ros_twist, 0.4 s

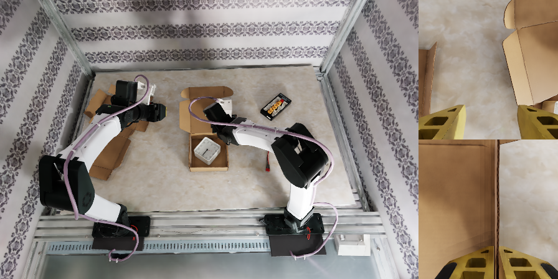R 393 -72 91, 72 -3 -69, 0 -100 4, 1. L 387 179 174, 57 -39 -73, -31 -92 24, 40. Camera -169 -28 936, 49 2 -87, -1 -100 -2

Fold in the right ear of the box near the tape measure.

right_twist: {linear: {x: -0.031, y: 0.000, z: 0.015}, angular: {x: 0.01, y: -0.66, z: -0.01}}
right_gripper: {position: 0.000}
left_twist: {linear: {x: 0.016, y: -0.017, z: 0.043}, angular: {x: -0.32, y: -0.49, z: -0.28}}
left_gripper: {position: 0.040}
